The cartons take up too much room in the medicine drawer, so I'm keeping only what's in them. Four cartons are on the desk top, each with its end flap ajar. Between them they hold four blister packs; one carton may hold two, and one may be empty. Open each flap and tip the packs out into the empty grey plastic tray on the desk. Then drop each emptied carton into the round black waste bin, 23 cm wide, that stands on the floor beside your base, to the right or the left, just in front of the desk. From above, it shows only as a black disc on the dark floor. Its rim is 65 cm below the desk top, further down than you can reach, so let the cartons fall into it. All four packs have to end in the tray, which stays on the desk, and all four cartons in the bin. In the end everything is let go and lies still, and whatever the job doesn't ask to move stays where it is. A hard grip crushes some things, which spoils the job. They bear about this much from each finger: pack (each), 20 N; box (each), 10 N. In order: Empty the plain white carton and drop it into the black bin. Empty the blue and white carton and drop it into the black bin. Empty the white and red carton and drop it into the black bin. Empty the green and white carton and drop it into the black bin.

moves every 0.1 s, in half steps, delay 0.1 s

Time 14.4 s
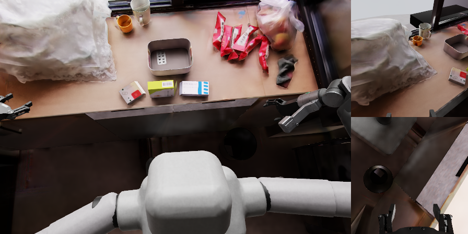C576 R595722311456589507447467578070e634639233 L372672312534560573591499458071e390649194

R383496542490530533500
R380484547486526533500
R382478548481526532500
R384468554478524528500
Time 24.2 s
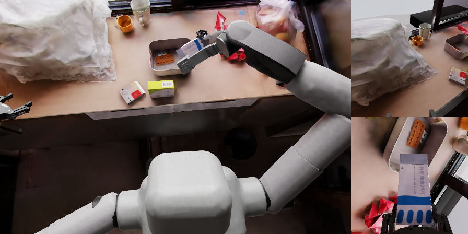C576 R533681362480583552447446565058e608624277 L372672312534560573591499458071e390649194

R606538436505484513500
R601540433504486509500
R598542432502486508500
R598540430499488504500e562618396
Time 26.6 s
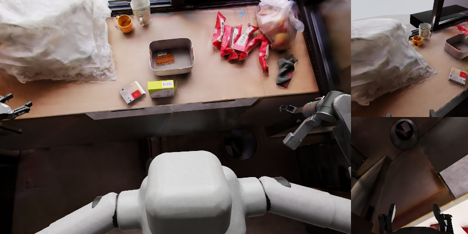C576 R618716305507598520418494558070e634649216 L372672312534560573591499458071e390649194

hold
hold
L523510511500506500500
L544522520500512498500
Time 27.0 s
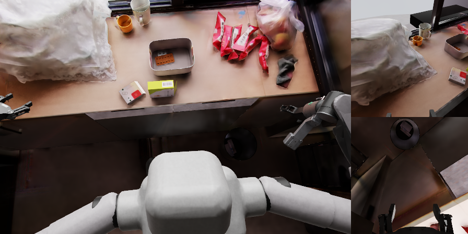C576 R618716304507598520418494558070e634649215 L373673312535560572590499457071e390649195

L573538529500518498500
L589546535501522498500
L605552533501526498500
L609554530501526498500
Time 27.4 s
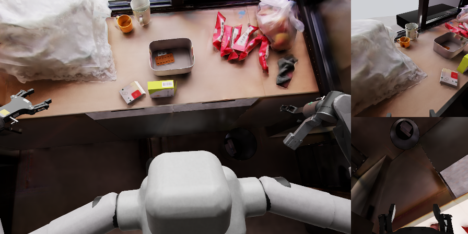C576 R618716304507598520418494558070e634649215 L390681319546558567583499444071e389650198

L612554527501524496500
L614558525501524496500
L615560521503524497500
L614560519503524495500
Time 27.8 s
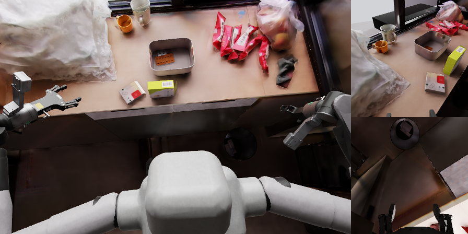C576 R618716304507598520418494558070e634649215 L412692325557555560573499431071e386652204

L613560515503522495500
L613560513503522495500
L599556508503520495500
L582550508503516497500
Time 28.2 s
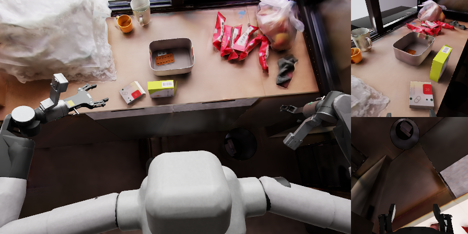C576 R618716304507598520418494558070e634649215 L434703328568551553562500421071e384655212

L559538504501512498500
L544528501501510498500
L519516501
L506508500
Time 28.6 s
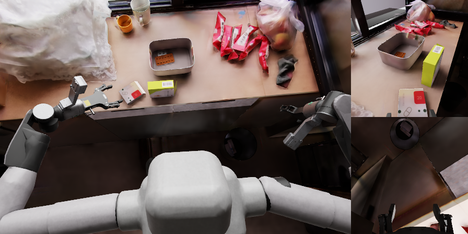C576 R618716304507598520418494558070e634649215 L443709329572550549556500417071e383657218

hold
hold
L509518510493498496500
L519536520487498491500
L524542521485500491500
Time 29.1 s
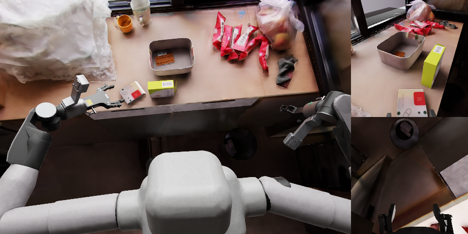C576 R618716304507598520418494558070e634649215 L445712331573549547557495418071e383659221

L522542521488498493500
L517532516493498496500
L512528507
L510520499
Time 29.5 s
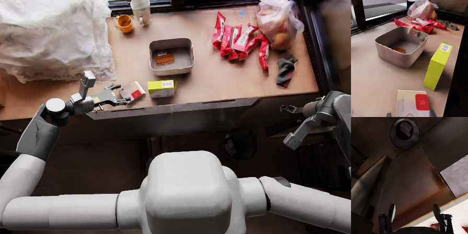C576 R618716304507598520418494558070e634649215 L448719335574550545557489419071e383662227

L512516491
L514516490
L513518495
L508516498507502504500
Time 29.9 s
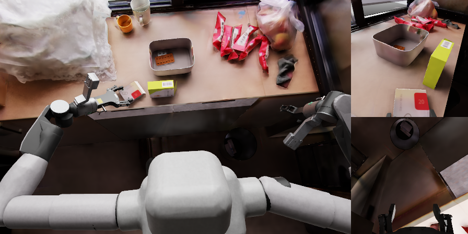C576 R618716304507598520418494558070e634649215 L450722334574550546558489419071e383662228

L506512500515502509500
L506510500512500507500
L506508499508500506500
L503506497503500503495
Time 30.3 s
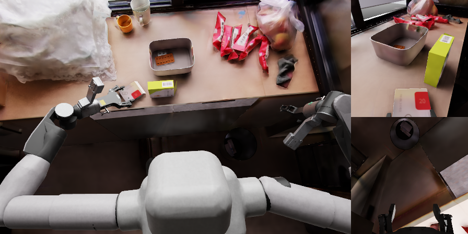C576 R618716304507598520418494558070e634649215 L451724335571550550558499418071e383663228

L501502498500500502495
L501500498500500500495
hold
hold
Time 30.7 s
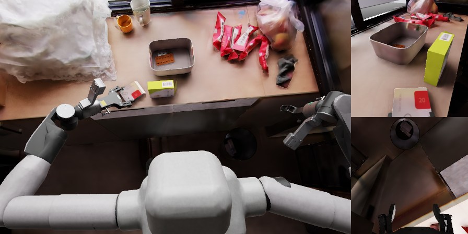C576 R618716304507598520418494558070e634649215 L451724334571550550558500418065e383663228

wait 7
L494480516502504501495
L487458532502506501495
L491428562507508502495
L503412576509514502508
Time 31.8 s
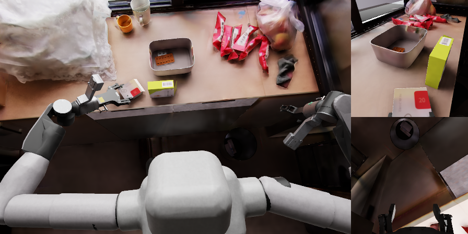C576 R618716304507598520418494558070e634649215 L450718339573551546554500416065e384664233

L531406581509520504500
L550408582510522506500
L577420577508524506500
L589436576506522509500
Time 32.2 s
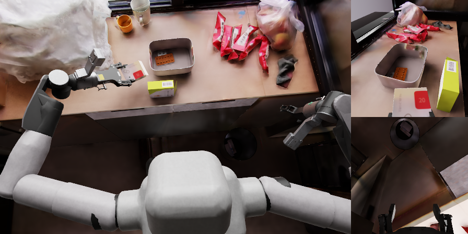C576 R618716304507598520418494558070e634649215 L462701356578553535537506407065e391665253

L606454568507524511500
L609464563505524513500
L613476556504522516500
L615480555504520517500
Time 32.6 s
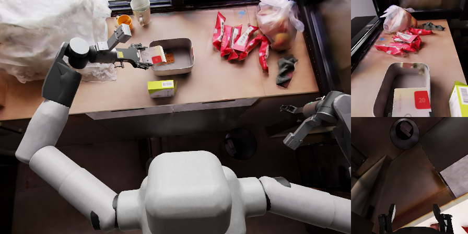C576 R618716304507598520418494558070e634649215 L482695366577559525522512403065e403663273

L618490549505520521500
L619496546506518523500
L602504536504514526500
L584506530505512528500
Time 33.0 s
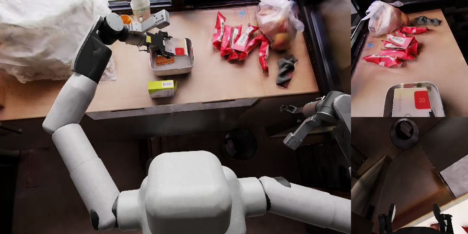C576 R618716304507598520418494558070e634649215 L505696375569571517506517402065e422657289

L557504521503508522500
L541502514503504514500
L515502511502500508500e527478508
L503498505e511484501
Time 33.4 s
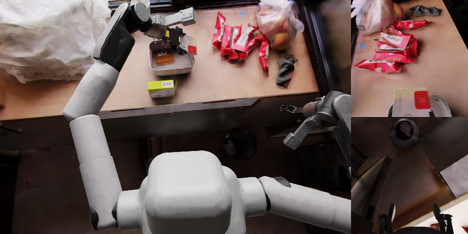C576 R618716304507598520418494558070e634649215 L514697377561578515500519402065e435653294

L493496506
L497498503
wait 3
R505492519507500502500 L490510501500500502500
R510482541514498507500 L481522499500498506500
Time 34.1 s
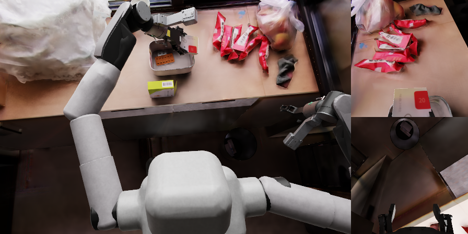C576 R619716306506597521418493557070e634649216 L513697378560578516500520402065e436652294

R520464563523498509500 L477526498
R526450578527498510500e501490510 L478522495
R530430579527500510500e501486512 L477524498
R536422569524502506500 L479528497
